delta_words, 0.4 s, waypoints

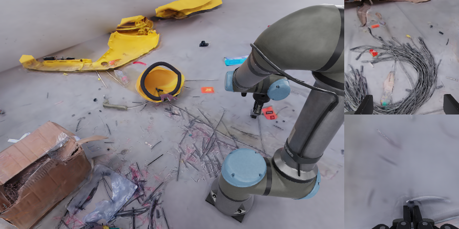R 382 780 715, 0 100 0, 35 0 94, 7. L -565 360 -133, -43 86 28, 57 2 82, 87. Camera 795, -1 73 68, 100 1 0

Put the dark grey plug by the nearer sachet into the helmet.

R up 7 close 2
